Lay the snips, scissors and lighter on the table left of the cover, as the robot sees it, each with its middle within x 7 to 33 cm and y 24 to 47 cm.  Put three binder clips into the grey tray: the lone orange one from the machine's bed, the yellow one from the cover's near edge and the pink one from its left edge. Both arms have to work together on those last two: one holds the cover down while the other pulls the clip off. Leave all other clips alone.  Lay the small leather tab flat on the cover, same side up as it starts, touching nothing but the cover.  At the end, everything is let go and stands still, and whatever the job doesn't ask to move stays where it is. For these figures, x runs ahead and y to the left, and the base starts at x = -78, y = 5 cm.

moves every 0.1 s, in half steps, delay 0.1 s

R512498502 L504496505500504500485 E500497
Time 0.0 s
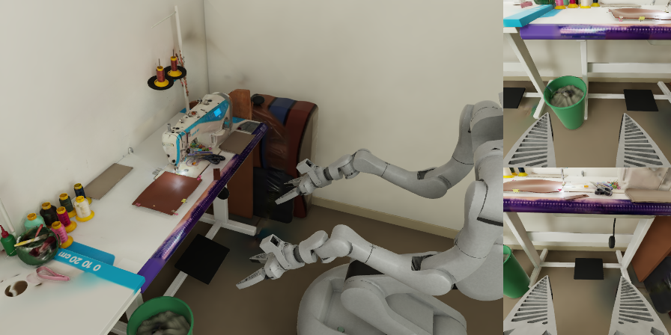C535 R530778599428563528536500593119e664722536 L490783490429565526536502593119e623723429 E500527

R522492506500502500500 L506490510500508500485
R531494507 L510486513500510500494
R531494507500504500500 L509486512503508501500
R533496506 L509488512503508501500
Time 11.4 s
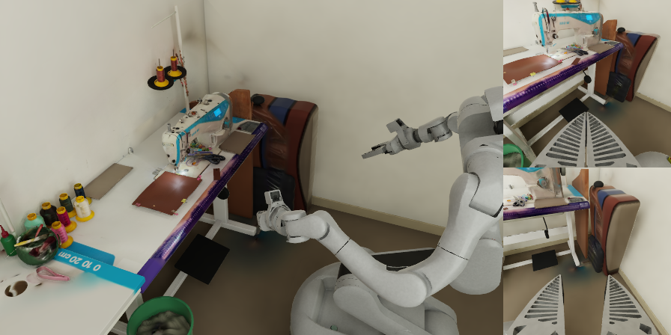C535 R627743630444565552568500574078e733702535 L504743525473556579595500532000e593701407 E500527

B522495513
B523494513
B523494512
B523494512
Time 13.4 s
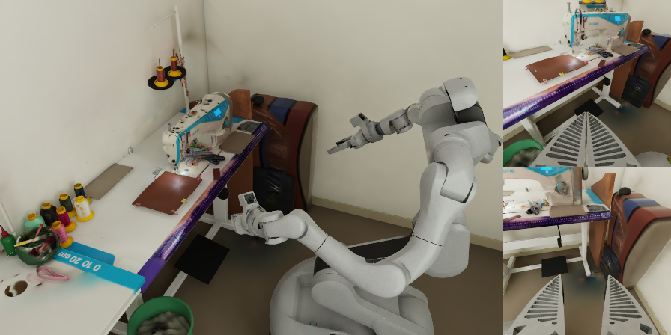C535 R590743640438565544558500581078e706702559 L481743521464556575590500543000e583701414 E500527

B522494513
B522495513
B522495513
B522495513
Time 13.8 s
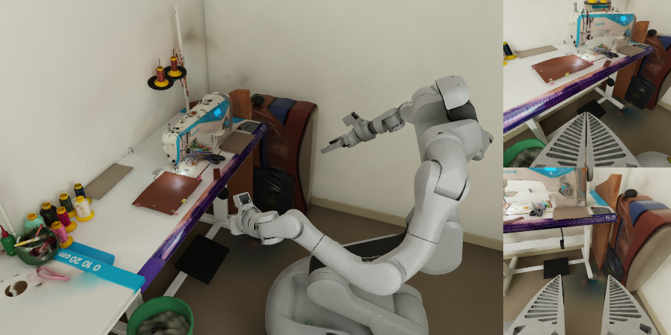C535 R582743641437565543556500583078e701702563 L476743520462556574589500546000e581701416 E500527

B522495512
B523495512
B523495512
B523496513
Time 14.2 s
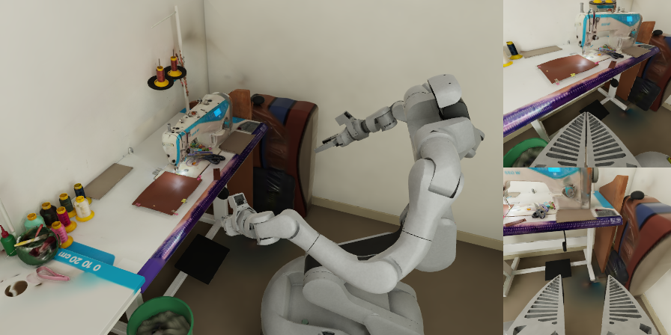C535 R574743643436565541554500584078e695702568 L471743519460556573588500548000e579701417 E500527

B522496513
B522496513
B522496513
B522497513
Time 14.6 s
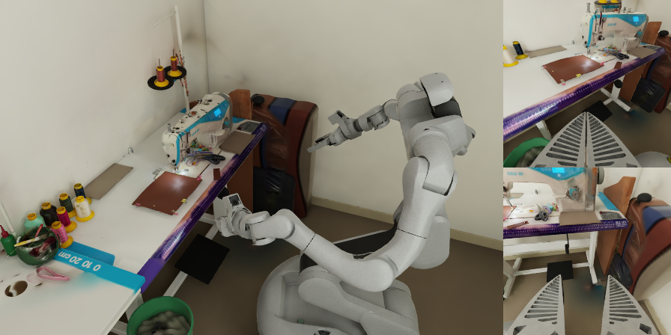C535 R567743644435565540552500585078e689702572 L467743517458556572587500550000e577701419 E500527

B523497512
B523497512
B523498512
B523498513
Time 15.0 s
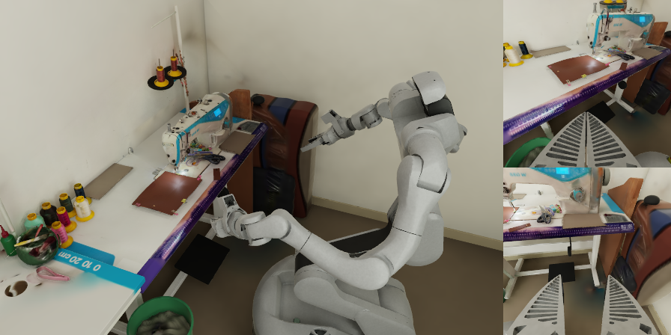C535 R559743645434565538550500587078e683702576 L462743516457556571585500552000e574701420 E500527

B523498513
B523498513
B523498513
B523498513
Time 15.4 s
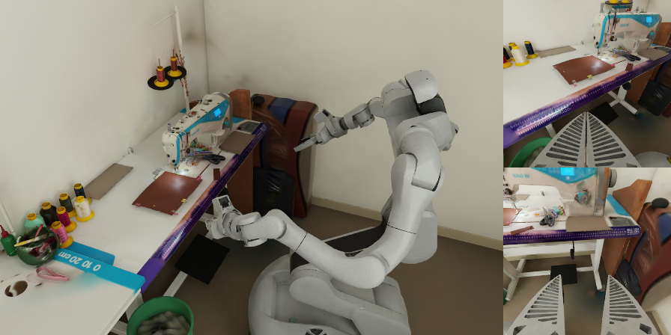C535 R551743646433565536548500588078e677702580 L458743514455556570584500554000e572701421 E500527

B523498512
B523498512
B523498512
B523498513
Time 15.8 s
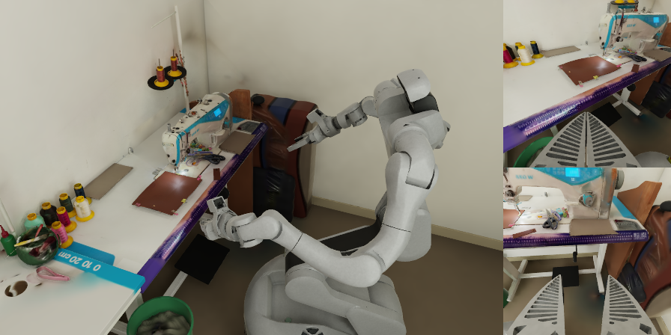C535 R544743646432565535546500589078e671702583 L453743512453556569583500556000e570701422 E500527

B523498513
B523498513
B523498512
B523498512
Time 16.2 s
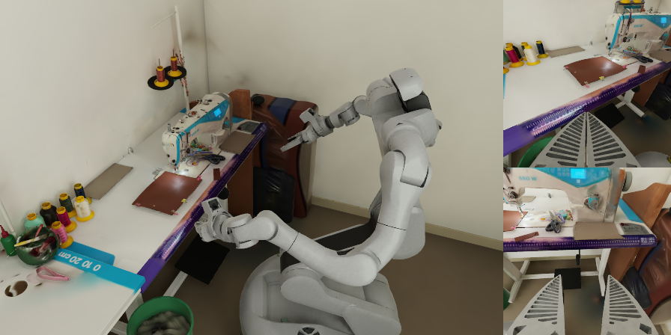C535 R536743646431565533543500590078e664702587 L448743510451556567581500558000e568701423 E500527

B523498513
B523498513
B523498513
B523498512
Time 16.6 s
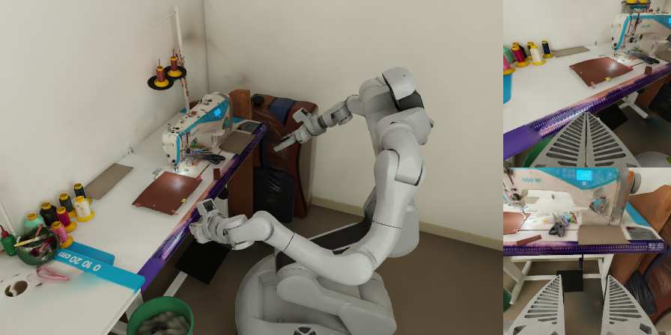C535 R528743646431565531541500591078e658702590 L444743508450556566580500560000e565701424 E500527

B523498512
B523498512
B523498513
B523498513
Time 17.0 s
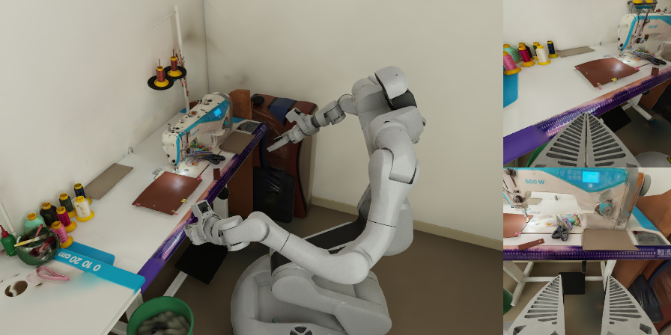C535 R520743646430565530539500592078e652702593 L440743506448556565578500562000e563701425 E500527

B523498513
B523498513
B523498513
B523497513
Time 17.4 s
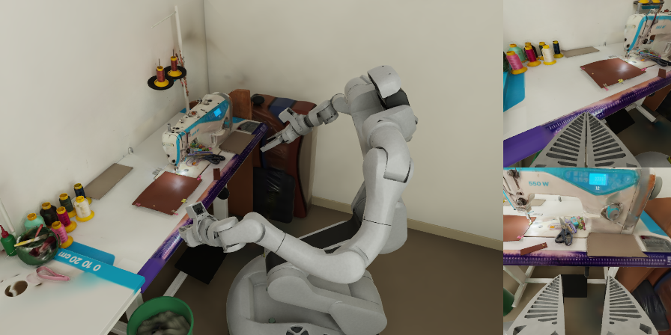C535 R512743646429565528537500593078e645702596 L435743504447556564577500564000e560701425 E500527

B523497513
B523497513
B523498512
B523498512
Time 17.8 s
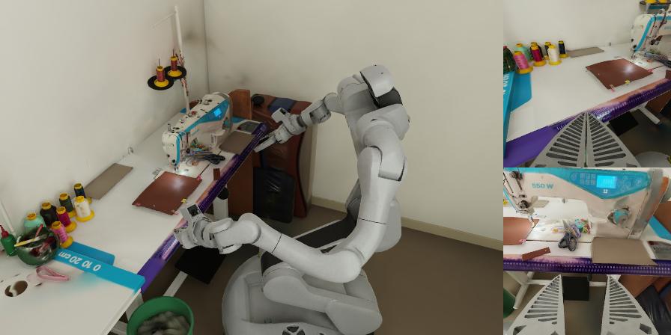C535 R504743645429565526534500594078e638702599 L431743501445556562575500566000e558701426 E500527

B523498512
B523498513
B523497513
B523497513
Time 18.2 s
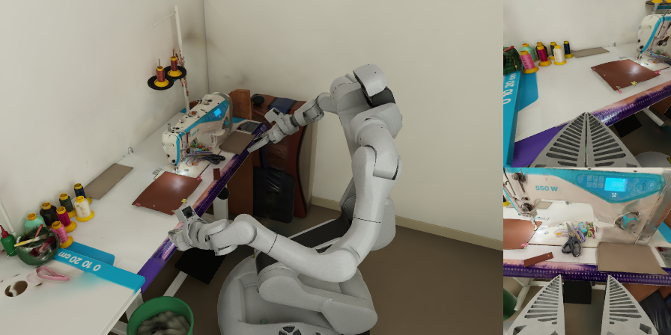C535 R497743644428565525532500595078e632702601 L427743499444556561574500568000e556701427 E500527

B523497513
B523498513
B523498512
B523498512
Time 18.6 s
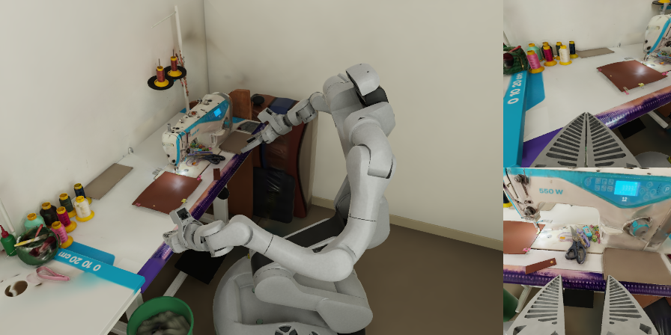C535 R489743644427565523530500596078e625702604 L423743496442556560572500570000e553701427 E500527

B523498512
B523497513
B523497513
B523497513
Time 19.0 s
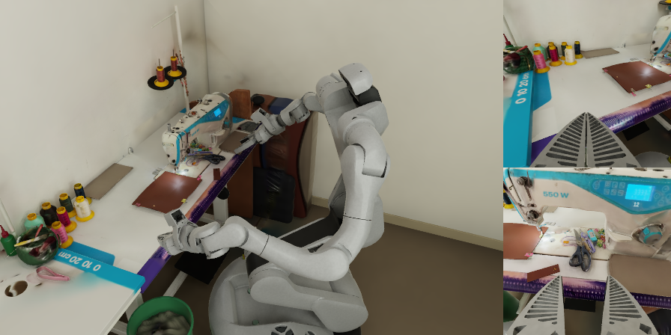C535 R481743642427565521527500596078e618702606 L419743493441556558570500571000e551701428 E500527

B523497513
B518498509
B514499505
B509500502
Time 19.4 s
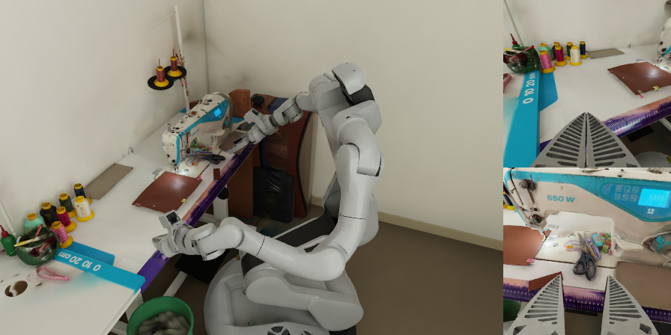C535 R474743641426565519525500597078e612702607 L415743491439556557568500573000e549701428 E500527

B506500501
hold
hold
hold
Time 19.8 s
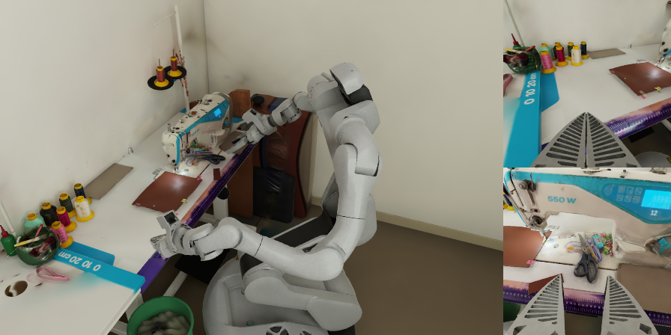C535 R473743641426565519525500597078e610703608 L414743491439556557568500573000e547701428 E500527

hold
R481520507500504500500
R459538514498506498500
R447546518498506498500
R441546513498504498500e441534529
R447542516500504498500e449524528
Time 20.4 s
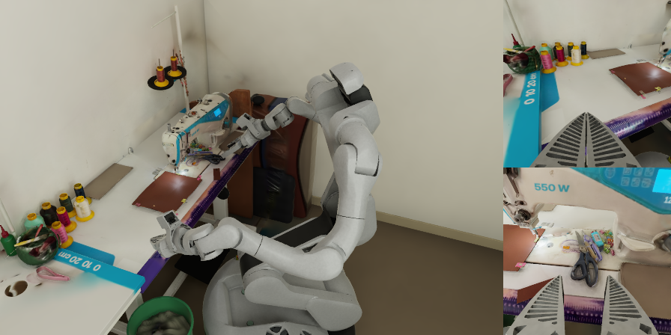C535 R466751644429567521529500596078e602708609 L414743491439556557568500573000e547701428 E500527

R454536511
R460534510
R475522506
R486512502
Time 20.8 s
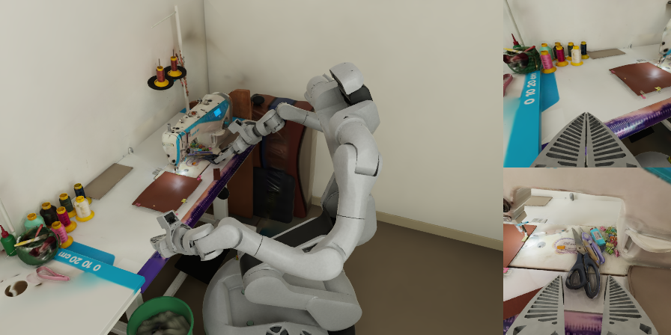C535 R458759646429567522530500595078e596711613 L414743491439556557568500573000e547701428 E500527

R490514498
R492510499500500500460
R494502499500500500460
R496500497500500500460
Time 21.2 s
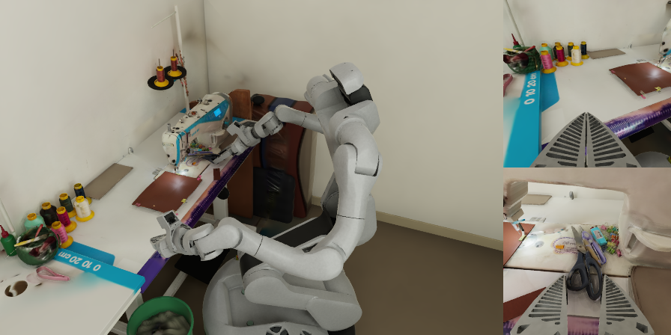C535 R457761646429567522530500595064e595712613 L414743491439556557568500573000e547701428 E500527

R498500498500500500460
R498500498500500500460
R506470491
R512442486
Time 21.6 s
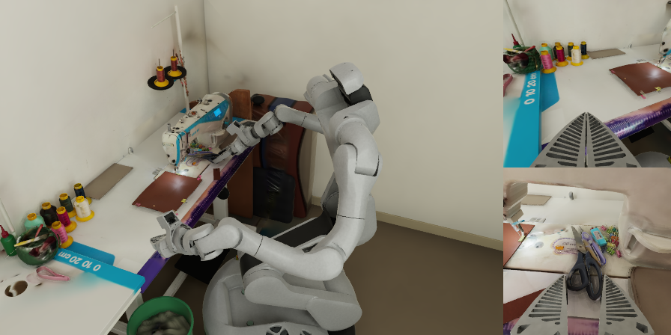C535 R457760646429567523530500595064e594712613 L414743491439556557568500573000e547701428 E500527

R506452491e494500509
R501482496e500496510
R500496502
hold
